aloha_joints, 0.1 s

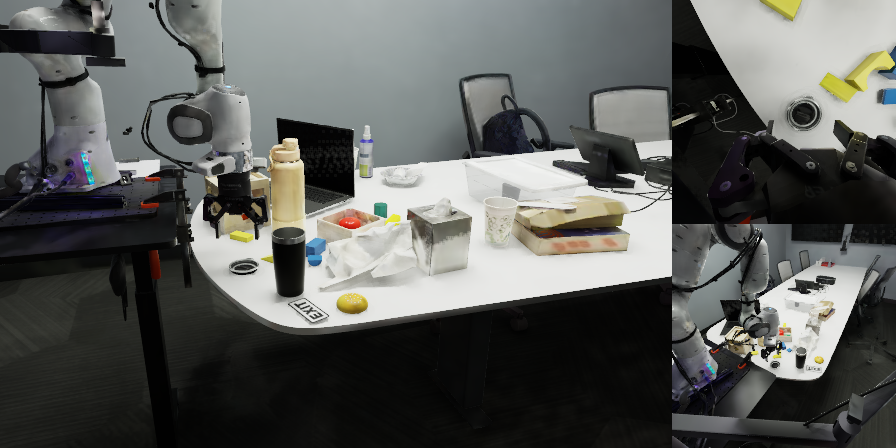R joints -29 35 0 -152 -2 186 80, 327 -172 77, 0 2 -100, 95 -32 -1, 88. Camera 231 -1378 559, 25 90 -35, 96 -27 0
[-0.514, 0.604, 0.000, -2.648, -0.035, 3.244, 1.398, 0.99]

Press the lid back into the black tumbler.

[-0.480, 0.671, -0.024, -2.592, -0.011, 3.267, 1.423, 1.00]
